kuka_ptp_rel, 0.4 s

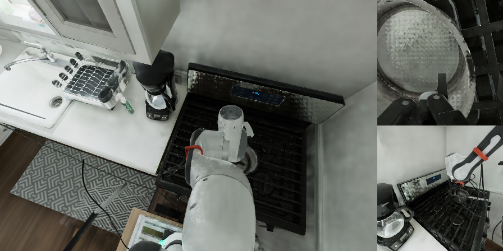R joints -10 4 2 -134 -19 136 23, 493 -109 124, -5 -20 -98, 27 94 -21, 48. Camera 248 16 902, 38 12 -92, 29 -96 -1

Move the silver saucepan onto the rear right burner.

PTP_REL {A1 -0.20, A2 1.91, A3 -0.38, A4 -0.44, A5 -0.91, A6 2.27, A7 0.60}
GRIP(40.6)
